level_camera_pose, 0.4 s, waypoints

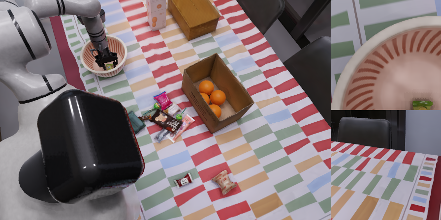R 308 679 -205, 55 57 61, 73 2 -68, 62. L -238 796 542, 0 100 -1, 98 1 21, 37. Camera 829, 0 92 39, 100 0 0
R577670199555557561573502432062 L441699386500600499598501521037

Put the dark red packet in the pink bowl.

L448679383499600496600501508037
